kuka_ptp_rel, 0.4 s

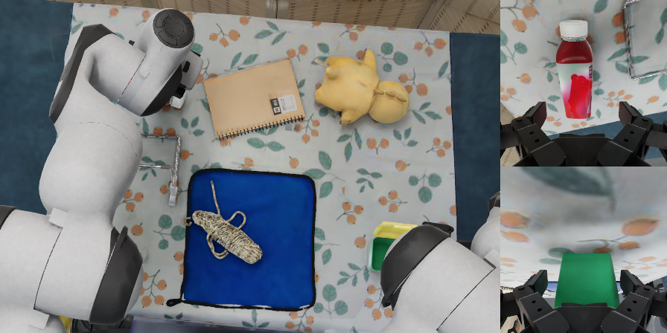R joints -11 30 -31 -134 51 104 -39, 321 -387 31, 0 79 -62, -100 0 0, 85. L joints -34 25 26 -114 14 138 38, 615 211 131, 8 34 -94, -97 24 0, 85. Camera 158 -77 1356, 23 3 -97, 13 -99 0

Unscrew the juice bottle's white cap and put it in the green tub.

R: PTP_REL {A1 -0.02, A2 -0.05, A3 0.04, A4 -0.06, A5 -0.01, A6 0.04, A7 0.02}
L: GRIP(84.9)
